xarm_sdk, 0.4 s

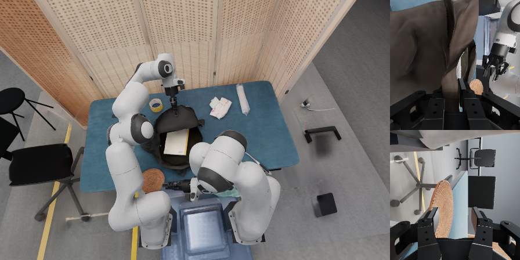R 159 188 56, 8 97 -24, 2 24 97, 45. L 556 118 228, -67 -11 -73, -73 -3 68, 9. Camera -115 6 1225, 48 0 -88, -4 -100 -2
right.set_servo_cartesian([159.2, 188.0, 56.4, 103.9, 0.1, 175.3])
right.set_gripper_position(446)
left.set_servo_cartesian([555.7, 118.1, 227.6, 137.0, -3.4, -84.5])
left.set_gripper_position(87)

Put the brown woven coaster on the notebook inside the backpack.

right.set_servo_cartesian([159.4, 191.8, 26.8, 104.0, 0.0, 175.4])
left.set_servo_cartesian([555.6, 118.0, 227.6, 137.0, -3.4, -84.5])
left.set_gripper_position(4)
